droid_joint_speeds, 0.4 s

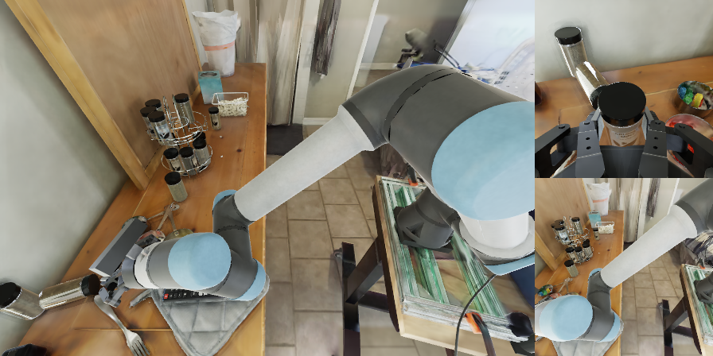R joints -157 -44 85 -184 -109 14, 759 382 69, 82 0 -57, 0 -100 0, 41. Camera 408 499 532, 16 -70 -70, -97 -23 1

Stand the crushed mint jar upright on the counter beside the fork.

[0.00, -0.01, 0.00, 0.00, 0.00, 0.00, 0.99]
